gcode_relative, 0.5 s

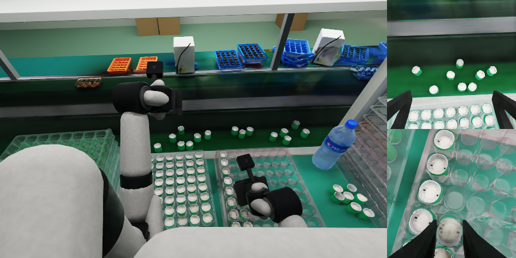R 385 -88 64, 58 16 -80, 28 -96 1, 28. L 546 173 296, 75 0 -66, 0 -100 0, 89. Base. Camera 66 60 673, 70 2 -71, 1 -100 -2

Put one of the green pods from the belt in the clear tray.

T1 G91 G1 X0.3 Y0.8 Z-13.8 A0.1 B-0.1 C0.0 S23.1
